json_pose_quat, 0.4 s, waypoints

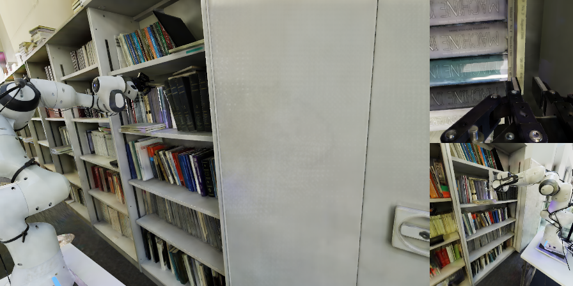R 734 223 713, 100 2 0, 0 0 100, 23. Camera -116 -828 621, 78 58 -22, 58 -81 -9
{"arm": {"position": [0.734, 0.223, 0.713], "rotation": [0.498, 0.494, 0.503, 0.505], "gripper": 0.023}}

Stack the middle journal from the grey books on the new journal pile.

{"arm": {"position": [0.727, 0.331, 0.707], "rotation": [0.512, 0.508, 0.489, 0.491]}}
